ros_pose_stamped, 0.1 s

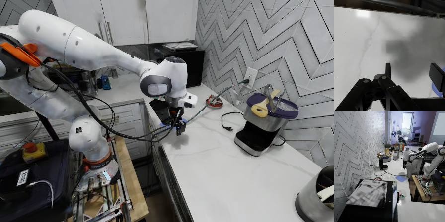R 374 -132 107, 4 3 -100, 3 100 3, 58. Camera 115 -564 573, 36 74 -57, 89 -45 -2
pose: {position: {x: 0.3742, y: -0.1325, z: 0.1075}, orientation: {x: 0.014, y: 1.000, z: 0.017, w: 0.019}}
gripper: {position: 0.0580}

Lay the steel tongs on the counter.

pose: {position: {x: 0.3970, y: -0.1507, z: 0.1932}, orientation: {x: -0.039, y: 0.998, z: -0.008, w: 0.038}}
gripper: {position: 0.0239}
